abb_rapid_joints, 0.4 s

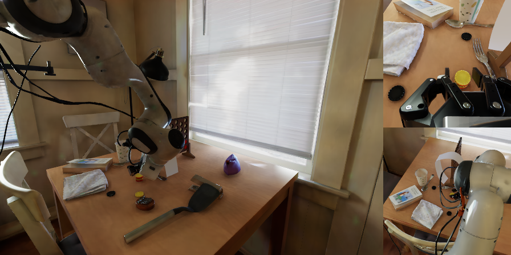R joints -1 38 5 -114 70 127 37, 565 203 46, 0 79 -61, 100 -1 -1, 48. Camera 184 -509 429, 69 69 -23, 70 -71 0
MoveAbsJ [-0.9,37.8,5.3,-113.8,70.3,127.1,36.5], vmax, fine, tool0;
g_MoveTo 48.4;

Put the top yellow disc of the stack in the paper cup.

MoveAbsJ [-0.5,39.3,5.4,-112.4,70.4,128.1,36.3], vmax, fine, tool0;
